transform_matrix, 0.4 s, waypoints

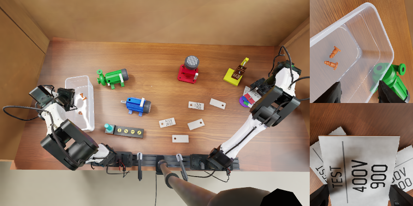R 368 -521 59, 0 1 -100, -85 -53 -1, 63. L 302 469 143, 69 7 -73, 70 -32 63, 37. Camera -37 23 930, 36 2 -93, 4 -100 -1
right matrix: 0.531 -0.847 0.005 0.368 -0.847 -0.531 0.008 -0.521 -0.004 -0.008 -1.000 0.059; gripper: 0.063
left matrix: 0.190 0.703 0.685 0.302 0.945 -0.320 0.067 0.469 0.267 0.635 -0.725 0.143; gripper: 0.037

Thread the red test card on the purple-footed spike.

right matrix: 0.531 -0.848 0.004 0.368 -0.848 -0.530 0.014 -0.521 -0.010 -0.011 -1.000 0.045; gripper: 0.058
left matrix: 0.190 0.704 0.685 0.302 0.945 -0.320 0.068 0.469 0.267 0.634 -0.726 0.143; gripper: 0.038
